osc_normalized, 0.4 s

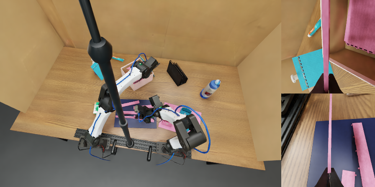R 173 -8 80, -13 80 -59, 99 7 -12, 2. L 487 35 192, 63 42 -66, -52 -40 -75, 5. Camera -126 -47 1003, 46 2 -89, 8 -100 1

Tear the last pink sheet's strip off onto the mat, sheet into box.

[-0.022, 0.015, -0.136, -0.018, 0.022, 0.000, 1.00, 0.061, 0.043, -0.133, -0.055, 0.083, 0.007, 1.00]
